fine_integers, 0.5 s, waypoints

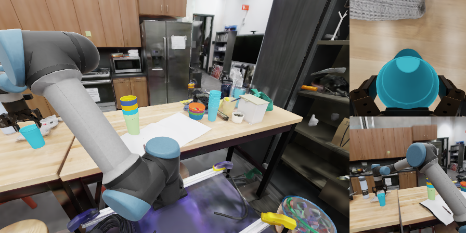R 520 539 117, -1 -1 -100, 0 -100 1, 72. Camera -360 127 520, 79 -38 -48, -43 -90 0
51974,53935,11726,31365,-28,-121,7150

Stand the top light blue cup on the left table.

52043,53981,11810,31404,-28,1,8495
